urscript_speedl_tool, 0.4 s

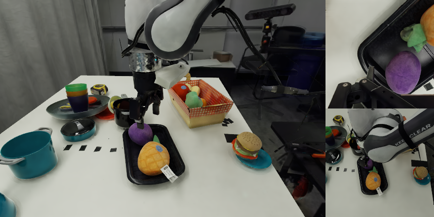R -42 312 485, 1 100 0, -46 0 -89, 88. Camera 399, 0 48 88, 100 0 0

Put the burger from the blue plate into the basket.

speedl(in_tool([0.127, -0.041, -0.018, 0.00, 0.00, 0.18]), a=5)
rq_move(0)
